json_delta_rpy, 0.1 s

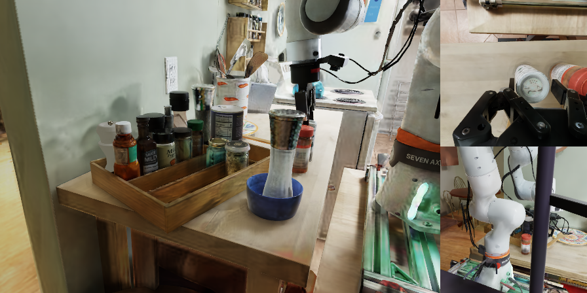R 252 -132 103, -18 0 -98, 0 100 0, 62. Camera 122 651 301, 42 -84 -34, -89 -46 3

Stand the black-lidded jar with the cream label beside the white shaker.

{"arm": {"position": {"x": -0.2, "y": 2.2, "z": 11.4}, "rotation": {"roll": 0.0, "pitch": -0.1, "yaw": -0.4}}}
